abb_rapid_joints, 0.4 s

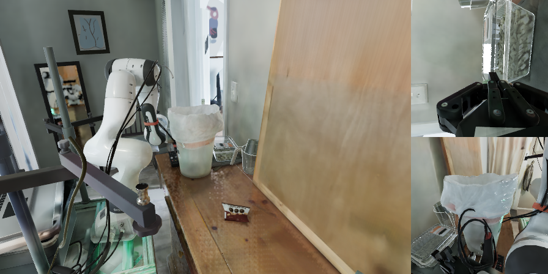R joints 63 22 3 -131 -98 100 64, 451 382 100, 96 -25 -10, -10 3 -100, 1. Camera 77 -878 635, 26 89 -37, 96 -28 0
MoveAbsJ [62.6,22.5,2.6,-130.7,-97.7,100.0,63.6], vmax, fine, tool0;
g_MoveTo 1.1;

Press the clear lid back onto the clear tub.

MoveAbsJ [63.0,24.4,2.8,-128.1,-95.0,97.4,62.7], vmax, fine, tool0;
g_MoveTo 0.0;
